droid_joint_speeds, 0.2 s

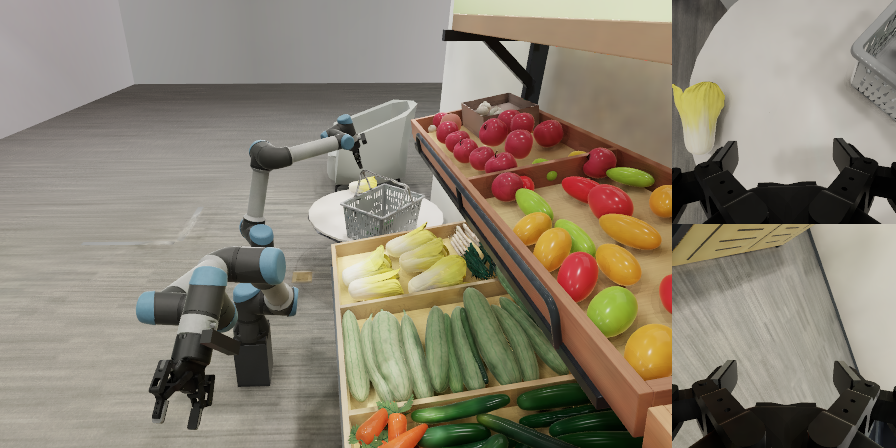R joints -276 -52 36 -131 -90 -68, 34 -1162 412, -10 -83 -55, -42 -47 78, 85. L joints -152 -77 71 -106 -90 28, 531 677 290, 33 18 -93, 3 -98 -18, 85. Camera 304 -1731 1091, 3 90 -44, 100 -4 0

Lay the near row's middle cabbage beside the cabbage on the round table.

[0.00, 0.00, 0.00, 0.00, 0.00, 0.00, 0.00, -0.27, -0.20, -0.14, 0.38, 0.03, -0.26, 0.00]
